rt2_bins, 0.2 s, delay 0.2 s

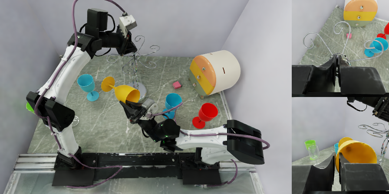R 179 61 310, 62 69 37, 74 -67 0, 6. L 425 21 368, 40 -84 -35, -91 -42 -4, 4. Camera -124 -4 854, 52 -4 -86, -1 -100 4

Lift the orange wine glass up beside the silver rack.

0 128 128 128 128 128 128 255 128 128 127 128 128 128 255
